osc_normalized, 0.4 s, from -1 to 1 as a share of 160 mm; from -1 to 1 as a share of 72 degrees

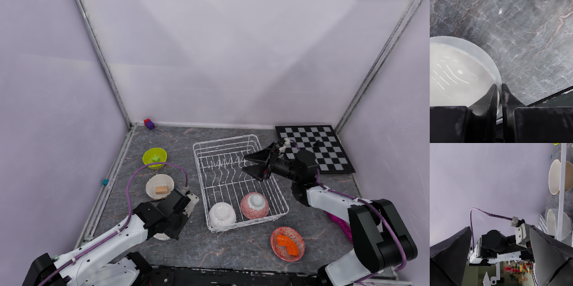R 340 -43 252, 43 90 -1, -3 0 -100, 68. L 150 199 75, 33 -17 -93, -52 -85 -3, 4. Camera -120 47 885, 65 3 -76, 5 -100 0

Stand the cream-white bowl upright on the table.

[0.000, 0.000, 0.000, 0.000, 0.000, 0.000, -0.65, -0.003, 0.002, -0.001, 0.000, 0.000, -0.002, 1.00]
